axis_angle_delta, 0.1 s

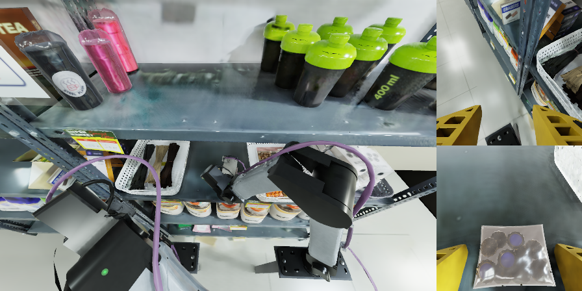R 317 22 12, 80 -11 -59, -14 -99 0, 88. L 57 351 217, 32 70 -64, 88 -47 -6, 48. Camera -40 55 603, 66 3 -75, 3 -100 -1

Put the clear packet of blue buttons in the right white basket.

right position: -0.8 -0.5 -1.5; rotation: -0.56 0.78 0.27 3.8; gripper: 8.3
left position: 0.0 0.0 0.0; rotation: -0.43 0.76 -0.49 0.2; gripper: 4.8
